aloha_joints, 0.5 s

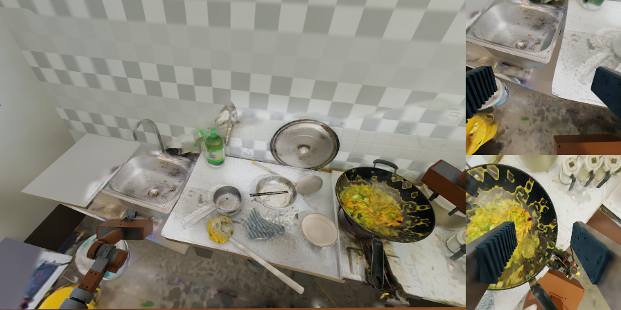R joints 125 -58 -74 -89 3 113 36, 452 -674 409, 18 -36 -92, -90 -44 -1, 51. L joints -80 -88 104 -99 14 44 -19, 520 374 203, 72 -1 -69, -2 -100 0, 88. Torso joints 425. Base. Camera 57 0 1017, 72 0 -70, 0 -100 0
[-1.405, -1.536, 1.814, -1.723, 0.238, 0.776, -0.323, 1.00, 2.182, -1.009, -1.299, -1.558, 0.049, 1.975, 0.631, 0.58, 0.425, 0.000, 0.000, 0.000]

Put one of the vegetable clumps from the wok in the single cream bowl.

[-1.405, -1.536, 1.814, -1.723, 0.238, 0.776, -0.323, 1.00, 2.182, -1.009, -1.299, -1.558, 0.049, 1.975, 0.630, 0.56, 0.425, 0.023, -0.006, 0.042]
